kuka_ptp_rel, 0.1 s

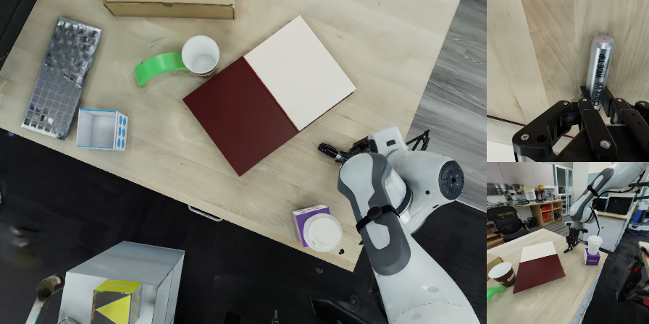R joints 4 40 -1 -105 40 146 -105, 651 79 16, 9 33 -94, -96 26 0, 20. Camera 552 320 1026, 4 1 -100, 21 -98 0

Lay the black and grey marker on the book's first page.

PTP_REL {A1 0.11, A2 -0.54, A3 -0.19, A4 -0.21, A5 -0.20, A6 -0.32, A7 0.28}
GRIP(0.0)
